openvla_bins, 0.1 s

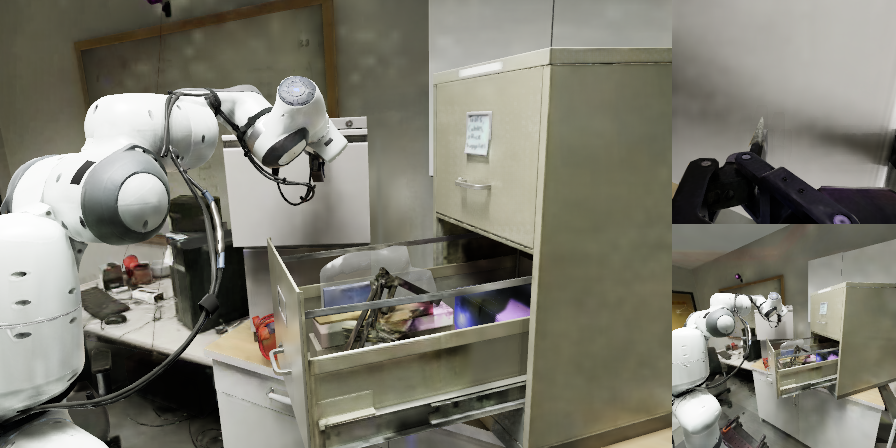R -38 -163 1147, 10 24 97, -1 -97 24, 88. Camera 680, -5 -97 -23

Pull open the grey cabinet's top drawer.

127 130 118 128 128 128 255
